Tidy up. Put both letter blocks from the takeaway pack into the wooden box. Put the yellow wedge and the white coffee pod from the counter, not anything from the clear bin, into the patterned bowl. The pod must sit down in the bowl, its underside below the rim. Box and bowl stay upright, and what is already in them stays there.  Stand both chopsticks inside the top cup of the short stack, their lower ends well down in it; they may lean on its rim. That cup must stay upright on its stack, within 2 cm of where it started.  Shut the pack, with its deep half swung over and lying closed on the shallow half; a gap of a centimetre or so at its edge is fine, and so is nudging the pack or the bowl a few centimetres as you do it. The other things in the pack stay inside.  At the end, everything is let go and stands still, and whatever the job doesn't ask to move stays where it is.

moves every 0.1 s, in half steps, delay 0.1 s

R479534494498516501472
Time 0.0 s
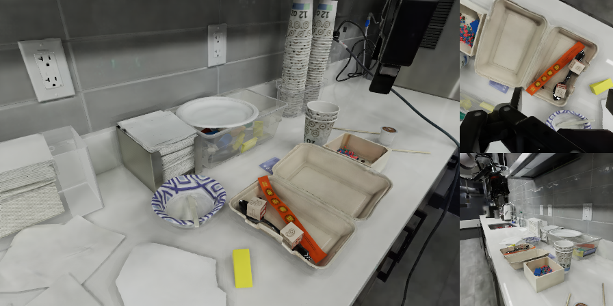C531 R549525339505598520462521410088e661452298

R456568487495532505472
R428610482492552508476
R407640478491562510486
R398654477488570511500
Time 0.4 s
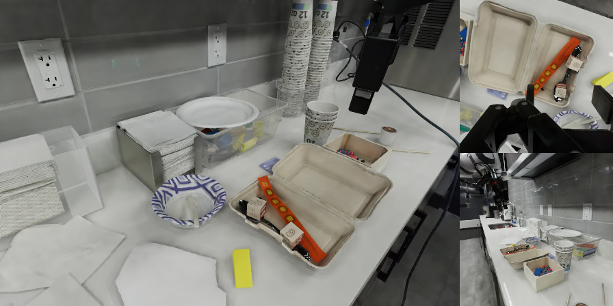C531 R542537336507598517444518419060e654452301

R394658476488572513500
R394654478488574513500
R393648480488574513500
R391644482488574511500
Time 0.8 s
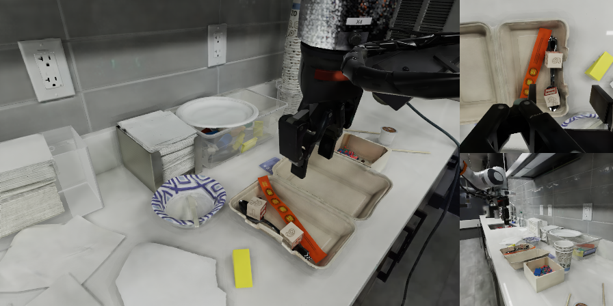C531 R529561332506599509418510444060e637455310

R387644482490574512500
R387646482490574512500
R387652480490574512500
R415606486493552509500
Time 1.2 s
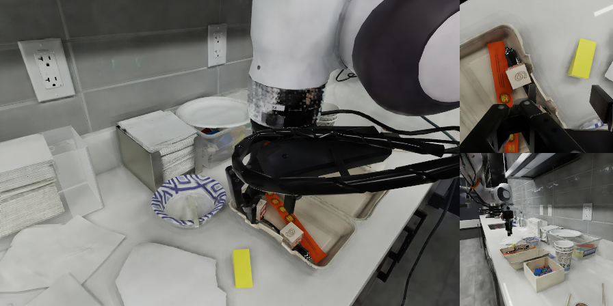C531 R516583328502600502402503479060e621461318

R443562496496530505500
R463520504501514504500
R474494509503508505500
R481486507503504503500
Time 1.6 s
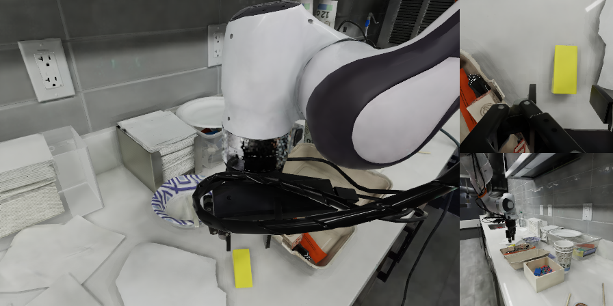C531 R510592327502600498400501490060e612466322

R486490506
R493494504
R499498504
hold
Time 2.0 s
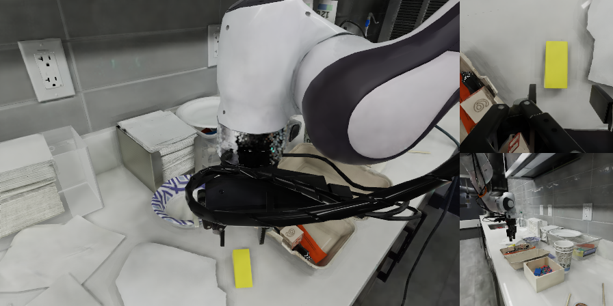C531 R508591328500600500400500492060e612467322

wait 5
R502518499
R505536497
R505550497
R503556497
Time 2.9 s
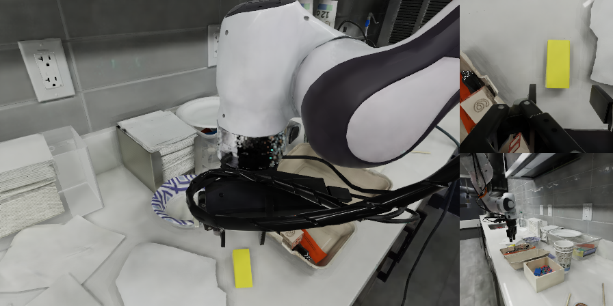C531 R509593328502600500400502491060e611467323

R499552498
R497544497
R496534499
R496528499
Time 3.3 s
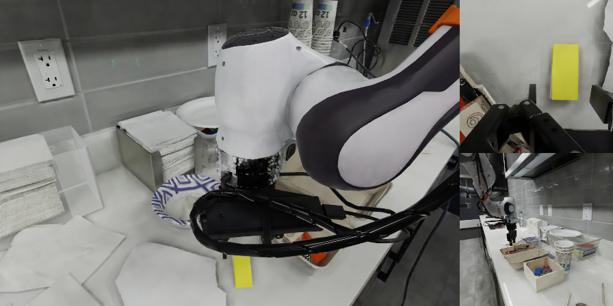C531 R509600328503600500400503491060e608470324

R496518499
R497512497
R497508497
R497506497
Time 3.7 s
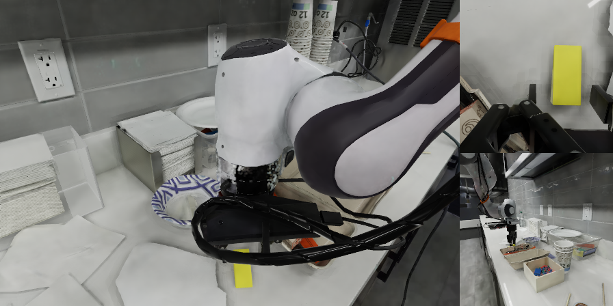C531 R509602328503600500400503491060e607471324

R496504499
R496504499
R499506498
R501506498
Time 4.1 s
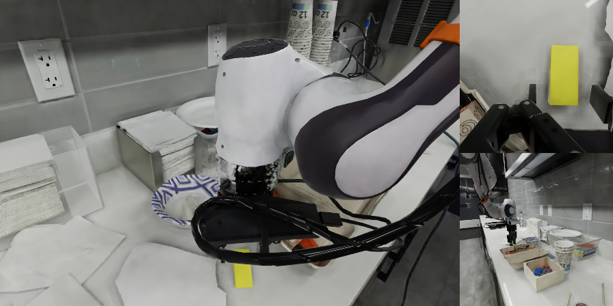C531 R509602328501600500400501491060e607471324

R502504499
hold
hold
hold
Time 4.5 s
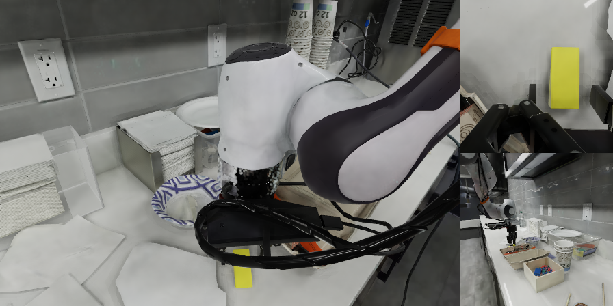C531 R509603328501600500400501491060e607471324

hold
R500498500500502500460
R500498500500502500460
R500498500500500500460
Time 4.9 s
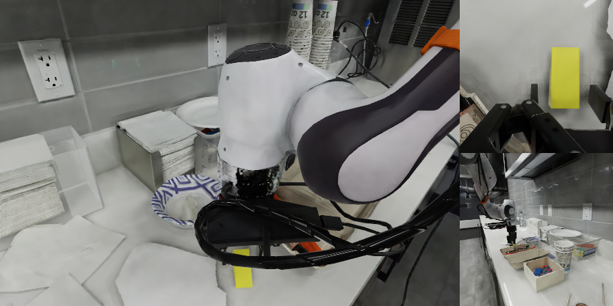C531 R509603328501600500400501492046e607471324

R500498500500500500460
R500498500500500500464
R500498500500500500471
R500498500500500500471
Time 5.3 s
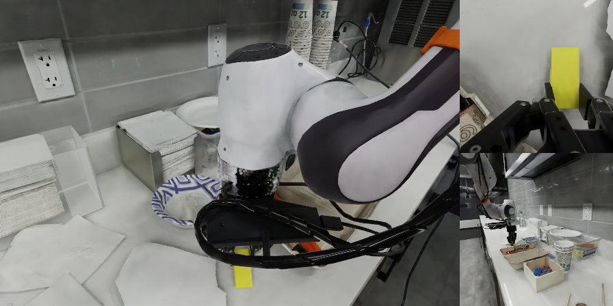C531 R509603328501600500400501492029e607470324

R500498500500500500471
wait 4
R499458502500492500490
R498418506500484500490
R481396530500460500490
R468386553499442498490
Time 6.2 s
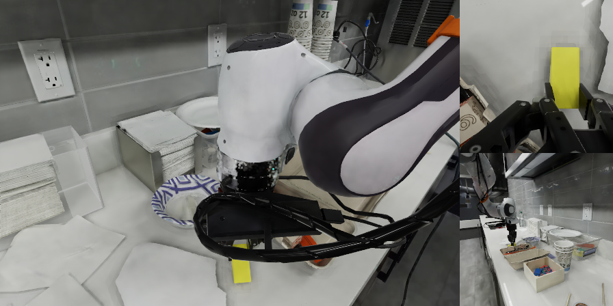C531 R507596329498600502401499485029e609469324

R450408580497428495490
R437434597495422495490
R425466603494420492490
R416490607492418492490
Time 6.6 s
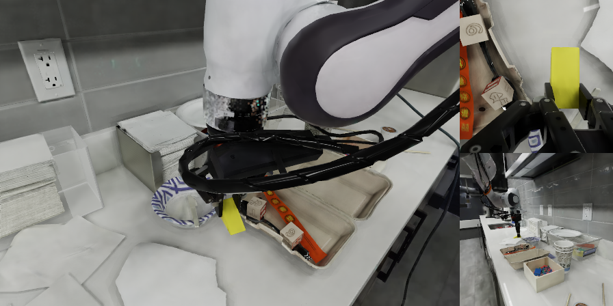C531 R500581343497600504413500450029e610469326

R407512609492416492490
R402526611491416493490
R413546596493424494490
R425560581493434494490
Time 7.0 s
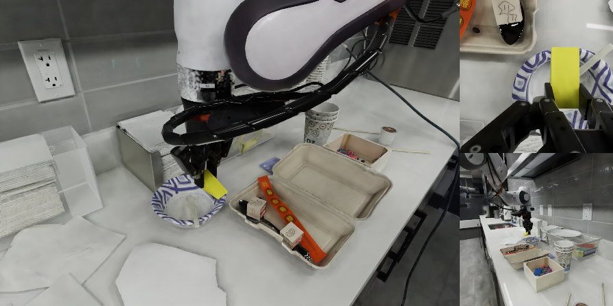C531 R489582359498600503440502420029e603478334

R448568550493456494490
R468568526493474496490
R480564511493486496490
R488558507495492496490
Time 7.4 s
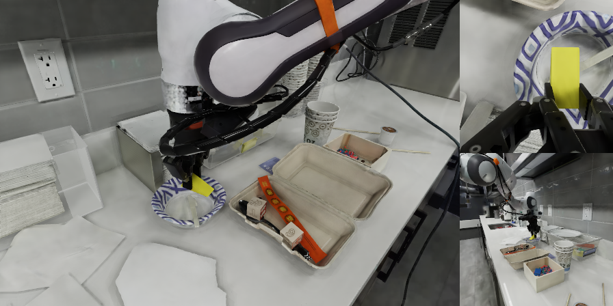C531 R484592364500600502455502411029e596488339

R488538505494494498490
R488524507496496501490
R486512506
R488506507
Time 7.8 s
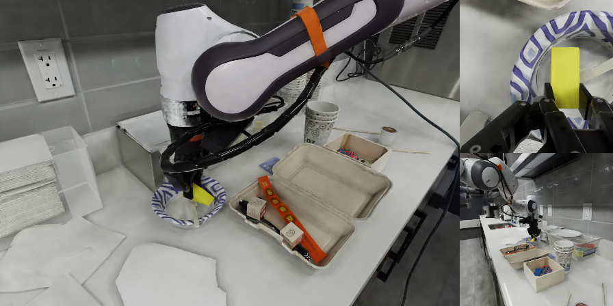C531 R484596364501600501456502410029e595491340

R488504507
R488506505
R490506506
R495508505
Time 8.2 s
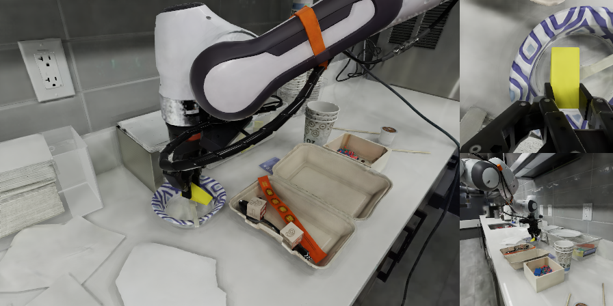C531 R483596365500600501457501410029e595492340

R498506506
R499502502
hold
R501496496
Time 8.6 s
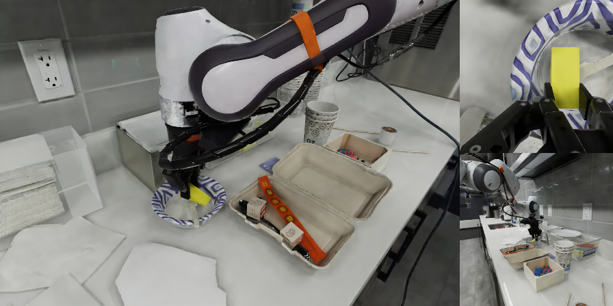C531 R482597366499600500457500410029e594493341

R503496497
R504498499
R506498500
R506498502
R506498500
R506498500
R506498500501500498524
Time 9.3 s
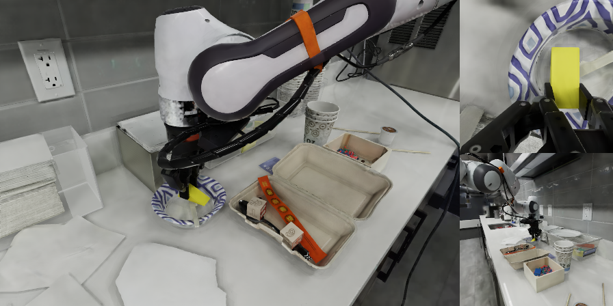C531 R482597365499600500457499410029e594493341

R506498500501500498524
R506498500501500498523
R504498501501500498515
R504498501501500498505
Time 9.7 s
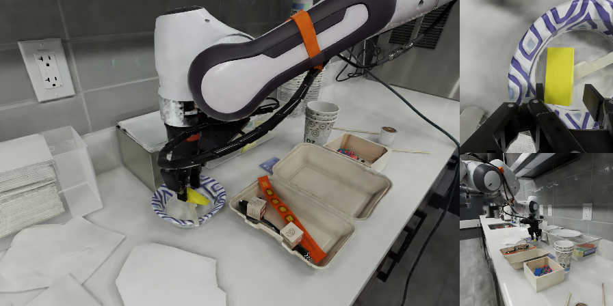C531 R482597365500600500457499410052e594493341

hold
hold
hold
hold
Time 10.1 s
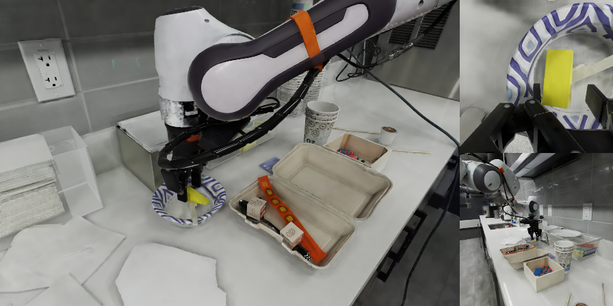C531 R483597365500600500457500410052e594493341

hold
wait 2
R501466498500496500500
R502432499500490500500
R519422493500468500500
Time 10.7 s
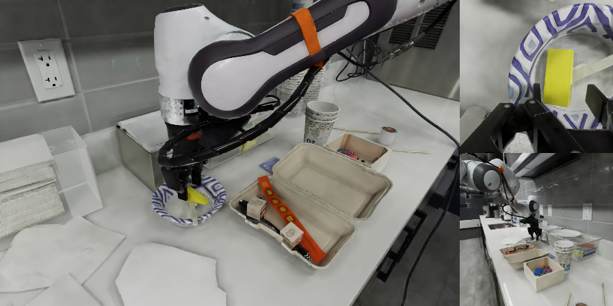C531 R483594366501600500458501409052e595492341

R533426485500448500500
R555450476498434501500
R572474473496426499500
R587492473496424499500
